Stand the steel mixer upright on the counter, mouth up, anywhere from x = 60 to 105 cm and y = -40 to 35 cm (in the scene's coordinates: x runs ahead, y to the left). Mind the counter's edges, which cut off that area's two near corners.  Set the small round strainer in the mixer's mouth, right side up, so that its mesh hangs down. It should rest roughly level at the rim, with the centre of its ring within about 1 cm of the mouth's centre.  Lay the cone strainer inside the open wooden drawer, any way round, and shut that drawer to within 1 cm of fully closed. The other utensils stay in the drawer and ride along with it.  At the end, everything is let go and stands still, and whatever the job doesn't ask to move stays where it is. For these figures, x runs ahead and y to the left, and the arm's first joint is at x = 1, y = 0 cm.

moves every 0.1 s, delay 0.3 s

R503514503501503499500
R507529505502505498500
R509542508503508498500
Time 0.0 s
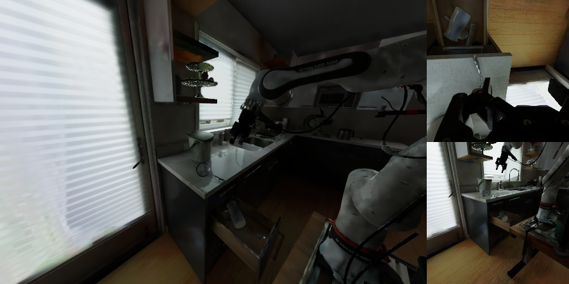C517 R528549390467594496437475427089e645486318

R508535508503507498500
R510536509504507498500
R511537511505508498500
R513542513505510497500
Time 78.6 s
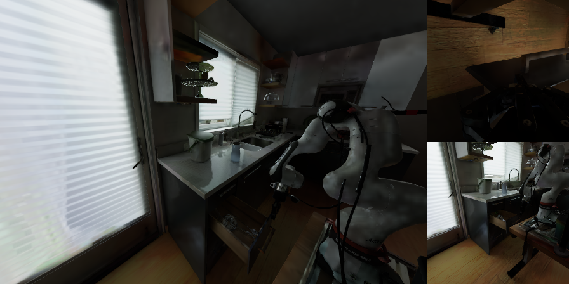C517 R598671395465586463437449441000e649508386

R456497540507510516500
R455497542507510517500
R457496540507510516500
R456496542507510517500
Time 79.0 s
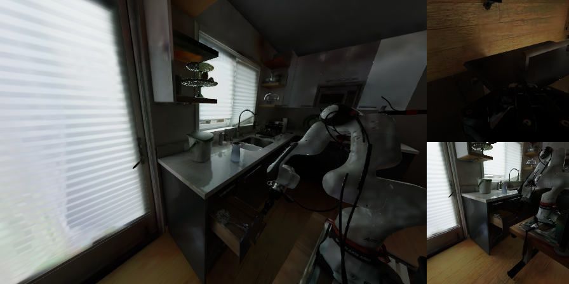C517 R588671404454584472437446444000e656515389

R455496543507510518500
R457495541507510518500
R456495543507510518500
R455495544507511519500
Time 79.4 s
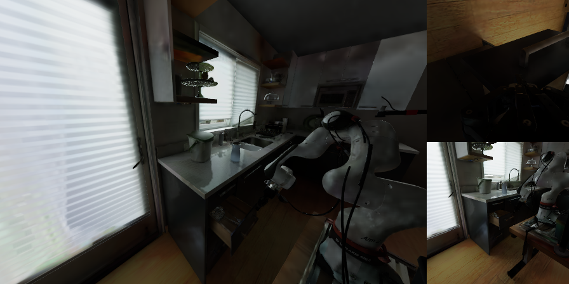C517 R578671413443580481438442447000e664524393

R458494542506510518500
R457494544506510519500
R456494545506510519500
R459493543507510518500
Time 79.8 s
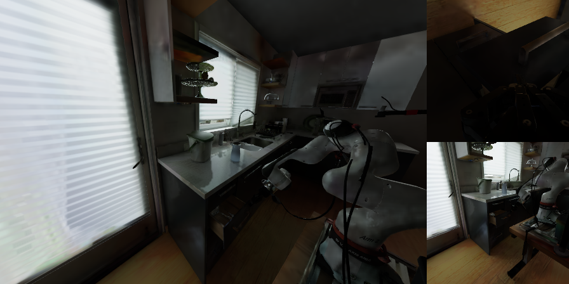C517 R568672422432572490441437449000e672538397

R458492545507511518500
R458492546507511519500
R463491542507509517500
R468491537506507513500
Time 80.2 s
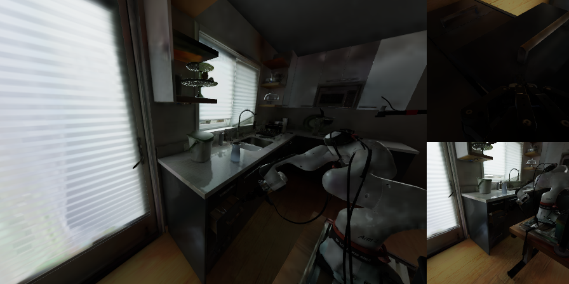C517 R558672432422563498446431452000e677554398

R474491532505505510500
R478490529505503506500
R481490527505501504500
R485490522505501502500
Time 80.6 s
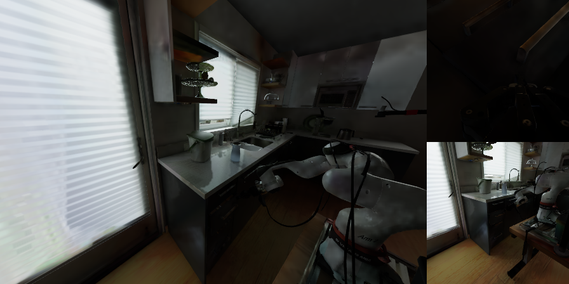C517 R549673440415553506451426454000e679570398

R489490519504500502500
R493490515504500502500
R495490513503500502500
R497490511503500502500
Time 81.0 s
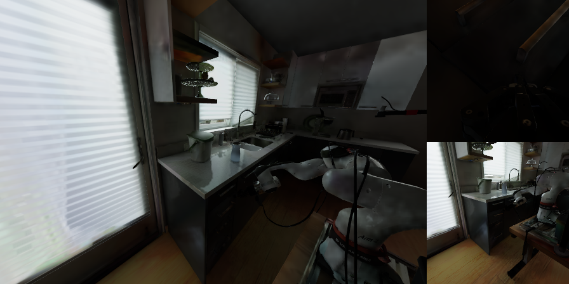C517 R544673444414550508452425454000e678574399

R497490511503500502500
R508489500503500502514
R519489487503500501506
R524490479
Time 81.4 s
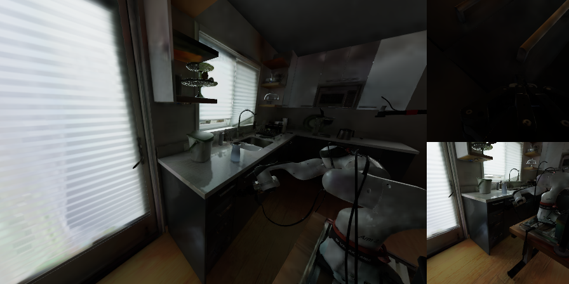C517 R544672445414550509452425454000e677575399

R532481469501500501534
R537472460500499501540
R541463454500499500540
R544457450500498499540
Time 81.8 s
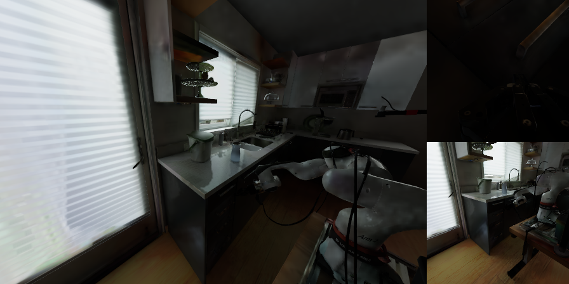C517 R546670445413549510453426452007e680574397

R535467458500498497540
R525480466499497496540
R515493474499497496540
R508499479498497496536
